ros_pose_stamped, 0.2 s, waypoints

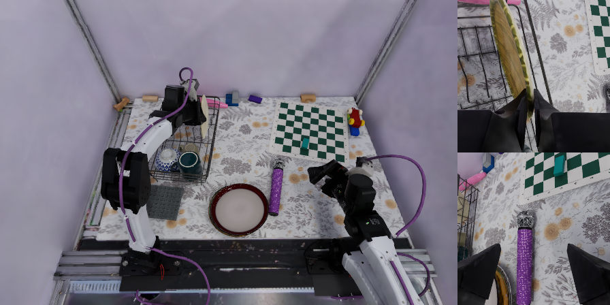R 247 -260 158, 94 7 -34, -16 -79 -59, 86. L 493 147 174, 71 -44 -55, -33 -89 30, 6. Camera -185 50 917, 57 0 -82, -1 -100 0
right_pose: {position: {x: 0.2468, y: -0.2602, z: 0.1585}, orientation: {x: -0.783, y: 0.243, z: -0.533, w: 0.209}}
right_gripper: {position: 0.0864}
left_pose: {position: {x: 0.4931, y: 0.1473, z: 0.1742}, orientation: {x: 0.875, y: -0.083, z: 0.426, w: 0.214}}
left_gripper: {position: 0.0060}

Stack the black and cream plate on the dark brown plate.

right_pose: {position: {x: 0.2469, y: -0.2602, z: 0.1588}, orientation: {x: -0.783, y: 0.243, z: -0.533, w: 0.209}}
left_pose: {position: {x: 0.4909, y: 0.1495, z: 0.2443}, orientation: {x: 0.867, y: -0.097, z: 0.440, w: 0.215}}
left_gripper: {position: 0.0000}
